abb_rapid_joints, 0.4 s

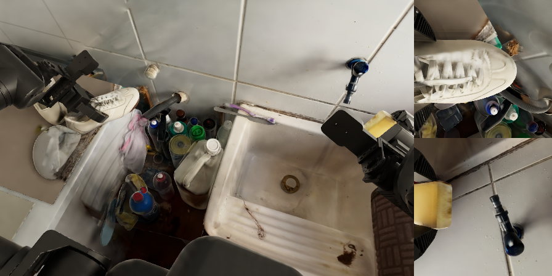R joints 20 -137 -50 -129 -119 66 -40, 475 -234 264, 79 -20 -58, 50 -33 80, 56. L joints 14 113 -2 -95 75 39 -34, 441 509 30, 29 -19 -94, -54 -84 0, 77. Camera 106 32 751, 43 15 -89, 32 -95 0
T_ROB_R: MoveAbsJ [20.4,-136.8,-50.5,-128.7,-119.0,66.2,-40.2], vmax, fine, tool0;
T_ROB_R: g_MoveTo 56.3;
T_ROB_L: MoveAbsJ [14.2,112.8,-1.6,-95.1,74.7,39.3,-34.5], vmax, fine, tool0;
T_ROB_L: g_MoveTo 77.1;

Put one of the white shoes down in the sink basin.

T_ROB_R: g_MoveTo 15.4;
T_ROB_L: MoveAbsJ [8.7,114.5,-3.8,-96.4,75.0,41.9,-36.8], vmax, fine, tool0;
T_ROB_L: g_MoveTo 35.7;
